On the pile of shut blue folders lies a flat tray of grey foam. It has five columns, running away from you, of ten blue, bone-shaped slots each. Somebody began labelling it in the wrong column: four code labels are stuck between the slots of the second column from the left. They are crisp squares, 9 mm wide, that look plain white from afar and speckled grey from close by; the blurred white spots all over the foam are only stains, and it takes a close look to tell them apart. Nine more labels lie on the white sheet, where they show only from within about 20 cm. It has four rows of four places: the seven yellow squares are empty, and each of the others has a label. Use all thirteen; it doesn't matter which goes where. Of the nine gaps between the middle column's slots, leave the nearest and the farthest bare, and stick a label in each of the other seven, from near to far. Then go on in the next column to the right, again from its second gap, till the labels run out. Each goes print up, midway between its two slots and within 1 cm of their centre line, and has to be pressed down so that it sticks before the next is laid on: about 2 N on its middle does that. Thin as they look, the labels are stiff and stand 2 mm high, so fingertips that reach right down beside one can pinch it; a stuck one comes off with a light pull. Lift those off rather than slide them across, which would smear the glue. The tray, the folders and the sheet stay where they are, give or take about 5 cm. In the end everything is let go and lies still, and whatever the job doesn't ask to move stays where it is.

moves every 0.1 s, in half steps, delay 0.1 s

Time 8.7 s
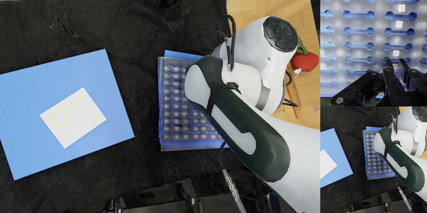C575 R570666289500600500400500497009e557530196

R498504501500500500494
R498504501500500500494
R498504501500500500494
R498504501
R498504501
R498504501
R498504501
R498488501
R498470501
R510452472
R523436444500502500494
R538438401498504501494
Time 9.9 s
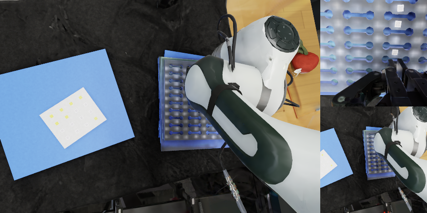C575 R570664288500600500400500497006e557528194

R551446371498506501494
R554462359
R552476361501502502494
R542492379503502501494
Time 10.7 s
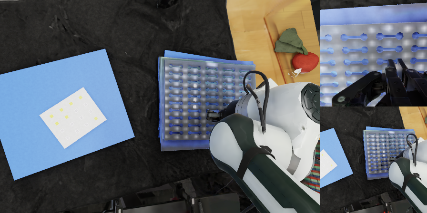C575 R582662257501600499400501502006e558516178

R508514490
R510508501
R511506505
R512504507
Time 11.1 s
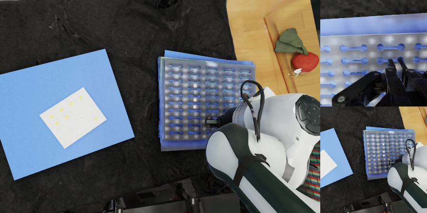C575 R582664254501600499400501502006e559516178

R512502507
R512500507
R512500507
R510500508
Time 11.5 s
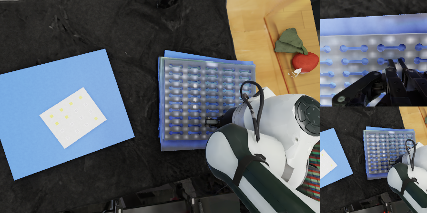C575 R582665254501600500400501501006e559516178

R505500508
R501500509
R500500507
R499500506
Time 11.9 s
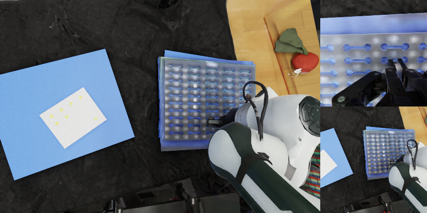C575 R584665255500600500400500501006e559516178

hold
hold
hold
hold
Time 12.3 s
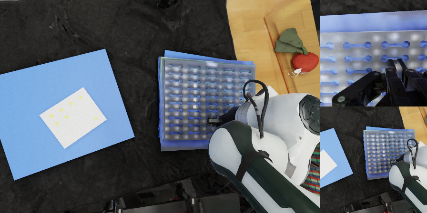C575 R584665256500600501400500501006e559517178

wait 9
R499500498498502501514
R499498498498502501505
R501498504498502501510
R502496511
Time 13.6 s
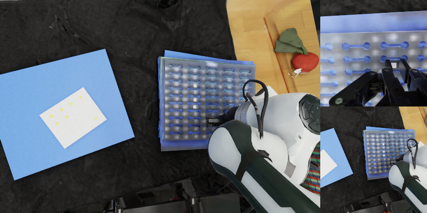C575 R583665255500600500400500501013e559517178

R501498509
R500500507
R501502504
R499504503
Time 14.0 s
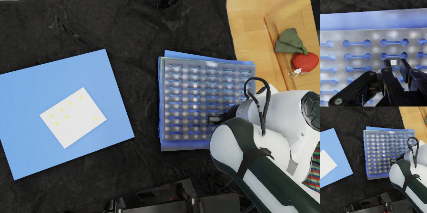C575 R584664256500600500400500502016e559517179

R499504503
R499504503
R499504503
hold
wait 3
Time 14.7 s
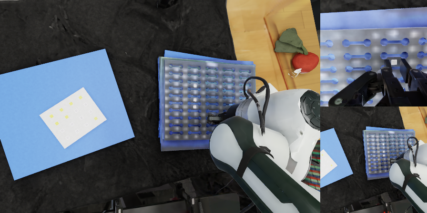C575 R584665257499600500400499502016e559517179

R499498498500500500484
R499498498500500500484
R499498498500500500486
hold
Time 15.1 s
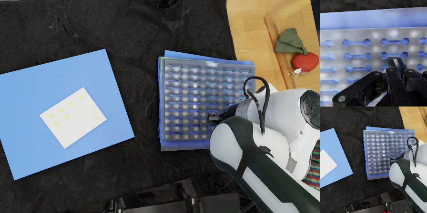C575 R584665257499600500400499502002e559517179

R500504500
R500510500
R501514502
R501520502
R502522503
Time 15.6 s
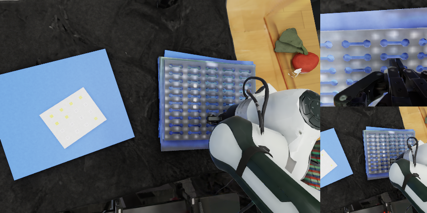C575 R583665256499600499400499502000e559517179

R501522504
R501528504
R500500500
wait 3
R499482503
R498466504
R480452539500502500500
R465442571500504500500
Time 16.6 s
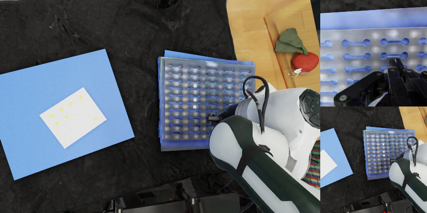C575 R583664257499600499400499502000e559517180

R450452599502504499521
R443468614502506499521
R450494609501506497518
R460518603499504498510
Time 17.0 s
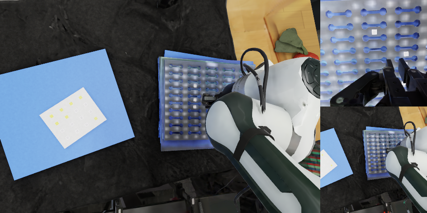C575 R575656271499600500400499505015e557518181

R475538586
R488550573498502497500
R502552551
R509548535
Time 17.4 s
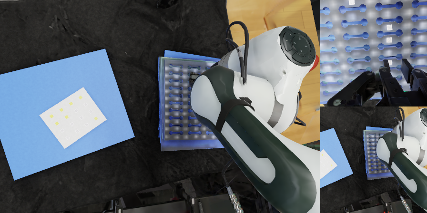C575 R569660283498600500400498507021e556524189

R513536523
R515526519
R514508507
R512496497
